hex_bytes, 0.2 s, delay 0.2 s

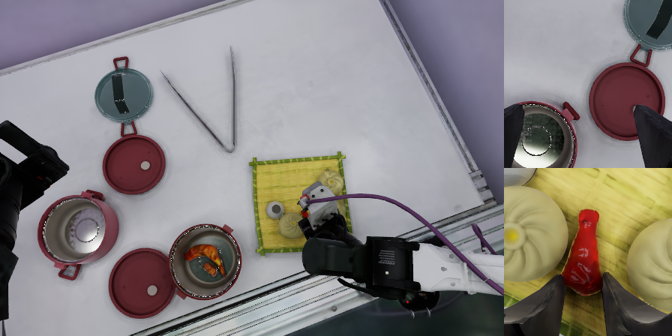R 136 729 33, -34 80 50, 83 1 55, 27. L -359 492 120, -43 57 70, 82 -9 57, 82. Camera 755, 0 97 23, 100 0 0

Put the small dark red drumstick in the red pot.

80A8587B97E9803813E6A800800800800800800000
